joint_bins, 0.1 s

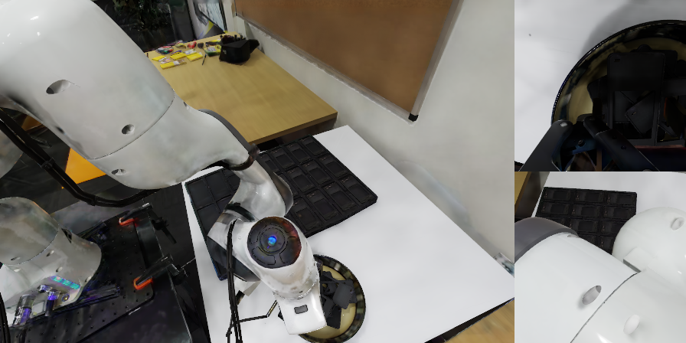R joints -42 38 4 -124 27 172 3, 452 -359 62, 20 -2 -98, 91 36 18, 63. Camera 304 -496 696, 31 63 -71, 85 -52 -10

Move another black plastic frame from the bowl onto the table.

128 129 128 128 128 128 128 176
